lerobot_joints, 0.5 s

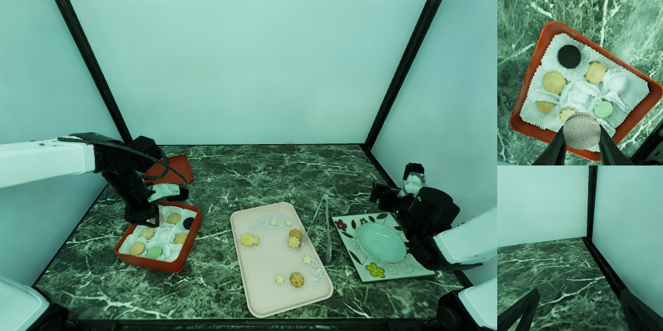R joints 4 89 9 72 15 3, 352 -434 123, 96 -24 -15, -24 -97 -2, 94. L joints -26 89 65 -61 5 43, 248 264 104, 4 -11 -99, -94 -35 1, 38. Camera -87 1 580, 76 1 -65, 0 -100 -1
{"right_j1.pos": 3.5, "right_j2.pos": 88.9, "right_j3.pos": 9.0, "right_j4.pos": 71.7, "right_j5.pos": 15.0, "right_j6.pos": 2.8, "right_grip.pos": 100, "left_j1.pos": -25.8, "left_j2.pos": 88.7, "left_j3.pos": 64.6, "left_j4.pos": -61.3, "left_j5.pos": 4.7, "left_j6.pos": 43.5, "left_grip.pos": 40}

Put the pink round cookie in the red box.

{"right_j1.pos": 3.5, "right_j2.pos": 88.9, "right_j3.pos": 9.0, "right_j4.pos": 71.7, "right_j5.pos": 15.0, "right_j6.pos": 2.8, "right_grip.pos": 100, "left_j1.pos": -25.9, "left_j2.pos": 92.2, "left_j3.pos": 55.3, "left_j4.pos": -48.1, "left_j5.pos": 4.6, "left_j6.pos": 43.0, "left_grip.pos": 27}
